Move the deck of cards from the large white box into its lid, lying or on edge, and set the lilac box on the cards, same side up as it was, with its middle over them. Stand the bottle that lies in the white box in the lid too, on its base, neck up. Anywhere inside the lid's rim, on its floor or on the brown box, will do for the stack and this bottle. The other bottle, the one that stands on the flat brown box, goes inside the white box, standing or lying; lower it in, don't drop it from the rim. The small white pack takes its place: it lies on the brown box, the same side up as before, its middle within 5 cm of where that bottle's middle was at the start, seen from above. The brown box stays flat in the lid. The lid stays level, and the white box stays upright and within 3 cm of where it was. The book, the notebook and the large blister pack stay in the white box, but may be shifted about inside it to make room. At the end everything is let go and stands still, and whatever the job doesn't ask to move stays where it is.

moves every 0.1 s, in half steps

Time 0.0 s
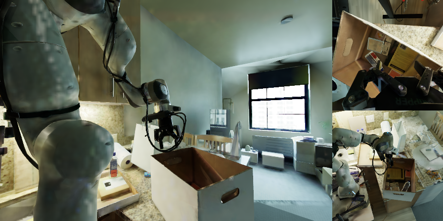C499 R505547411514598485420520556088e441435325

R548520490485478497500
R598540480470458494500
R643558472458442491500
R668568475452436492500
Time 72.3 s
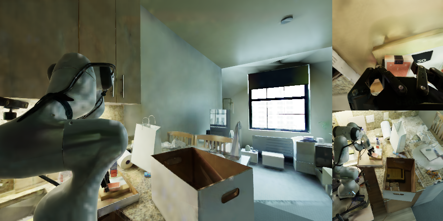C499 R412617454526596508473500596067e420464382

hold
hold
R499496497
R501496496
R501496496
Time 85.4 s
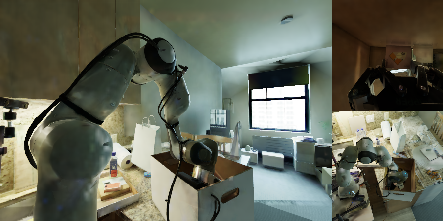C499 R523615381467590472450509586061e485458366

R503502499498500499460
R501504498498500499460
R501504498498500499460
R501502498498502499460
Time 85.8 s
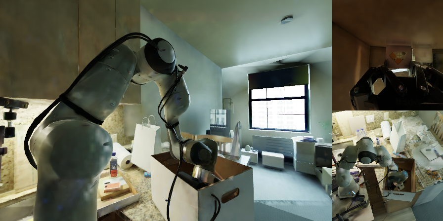C499 R524615381468590472450509586057e485458366

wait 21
R506478502
R513454506
R516430509
R516410511
R512386521502500497490
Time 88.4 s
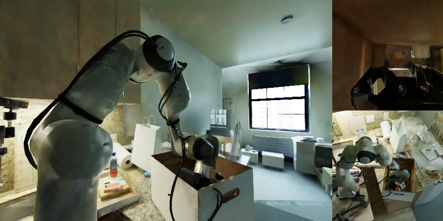C499 R527609383469590471450510586057e483456364

R510372528505498493490
R504352544509496487490
R499338555512496482490
R489330565512498482490
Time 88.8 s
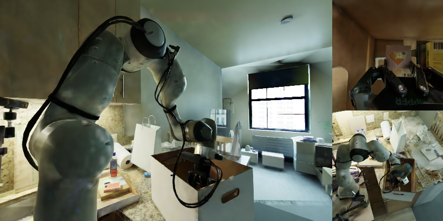C499 R532591391476594474449511585057e476448357

R477328569511500484490
R464330577509502487490
R457334584510504490490
R453338596507504493490
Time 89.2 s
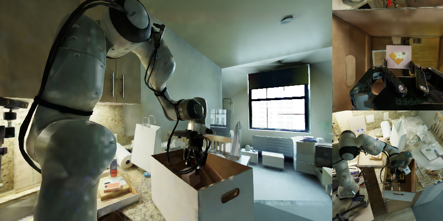C499 R529568403484596479451511587057e465440348

R451342602505506496490
R445356612503508499490
R438370622502508501490
R425398638500510507490
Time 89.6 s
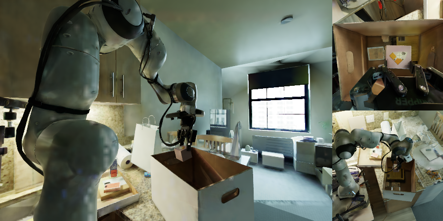C499 R522547420487597480455512588057e461439346

R411420650501512513490
R399452661499512519490
R397478667496512524490
R385502661495512525490
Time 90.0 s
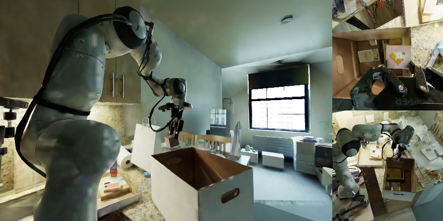C499 R508539441483597481460511591056e461442354

R375516654494510527490
R356534624495508525490
R339542596497506522490
R329552555498502520490
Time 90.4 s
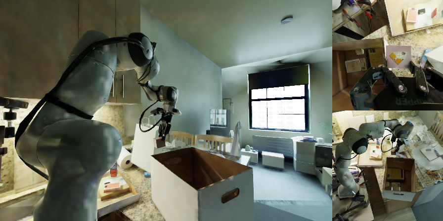C499 R489546458474594477462512592056e462448367

R324558527500500517490
R323562507503500514490
R321568491503500514490
R320570483503502514490
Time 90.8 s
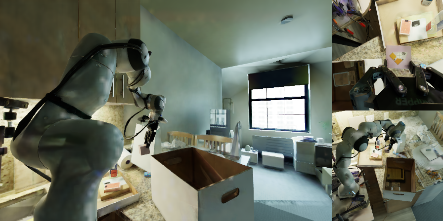C499 R465558461471593475460512591056e458449370

R322568480503502514490
R323566478504502512490
R325566479504502512490
R333572482503502514490
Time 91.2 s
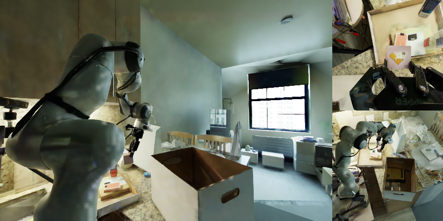C499 R440571458469592476459510591056e453450371

R343580484501502513490
R380594491501502513490
R411604495500504510490
R447608500500506510490
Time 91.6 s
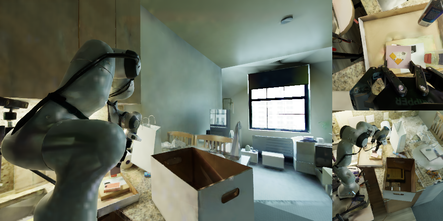C499 R423586456468592475458509590056e449453377

R469610503499506509490
R481586504500506510490
R483564508500504510490
R480540511503502509490
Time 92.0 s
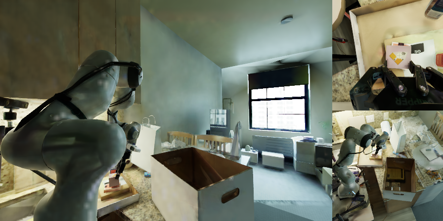C499 R422601455468591475460511591056e450460384

R481526514503500509490
R481510514503500509490
R480500511503500509490
R480496511503500509490
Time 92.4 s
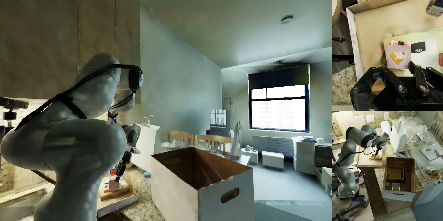C499 R422604455468591475460511591056e450462386

R482496509503500509490
R482496509503500509490
R482496509503500509490
R483496508502500508490
R488498506501500506490
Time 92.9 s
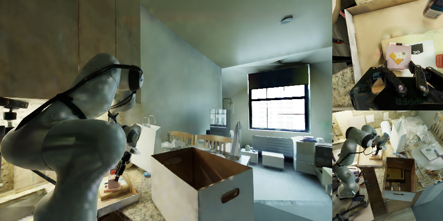C499 R420604456465590476460509591056e450462386

R493498503
R497498501
hold
hold
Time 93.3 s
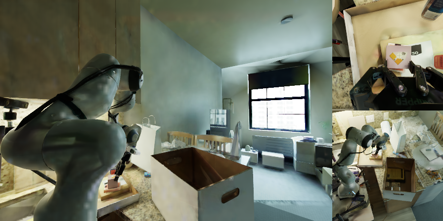C499 R420604457464590476460508591056e450463386

hold
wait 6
R501498498500500500519
R501498498500500500519
R501498498500500500519
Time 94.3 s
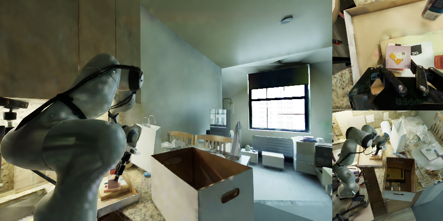C499 R420604457464590476460508591069e450463386

R501498498500500500513
hold
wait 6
R509470504
R518444510
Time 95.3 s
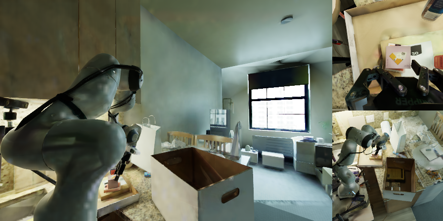C499 R420603457464590476460508591076e450462385

R520414516502498497500
R520398521506496495500
R504374522513490485500
R488360521517486475500
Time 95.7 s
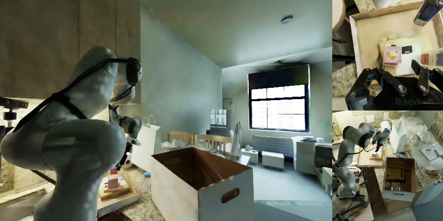C499 R421588461465591479457505590076e449456380

R471360536524482465500
R456362550527480458500
R446394582528480456500
R441426610527480458500
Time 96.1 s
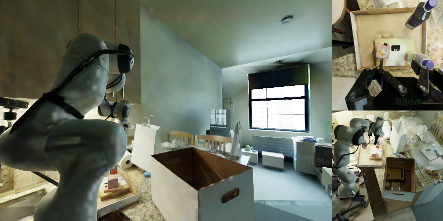C499 R413566469482598489447500585076e443449371

R448468625523484463494
R458502631520488468494
R472538619514494476494
R480560607508498481500
